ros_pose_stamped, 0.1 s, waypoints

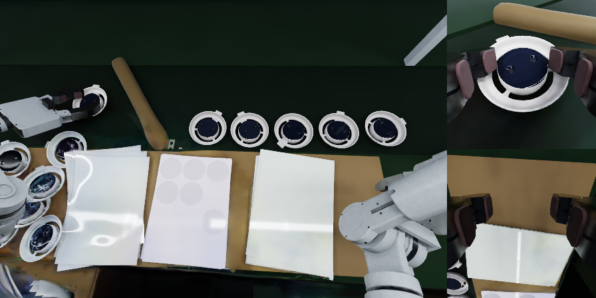R 371 -611 127, -2 0 -100, -100 0 2, 101. L 793 451 27, 68 -48 -56, -59 -81 -3, 78. Camera 280 -169 825, 35 6 -93, 4 -100 -5
right_pose: {position: {x: 0.3708, y: -0.6107, z: 0.1269}, orientation: {x: 0.707, y: -0.707, z: -0.008, w: 0.005}}
right_gripper: {position: 0.1010}
left_pose: {position: {x: 0.7931, y: 0.4512, z: 0.0270}, orientation: {x: 0.837, y: -0.279, z: 0.452, w: 0.135}}
left_gripper: {position: 0.0779}

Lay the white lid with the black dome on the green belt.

right_pose: {position: {x: 0.3712, y: -0.6108, z: 0.1271}, orientation: {x: 0.707, y: -0.708, z: -0.007, w: 0.007}}
left_pose: {position: {x: 0.7930, y: 0.4513, z: 0.0248}, orientation: {x: 0.838, y: -0.280, z: 0.449, w: 0.134}}
left_gripper: {position: 0.0726}
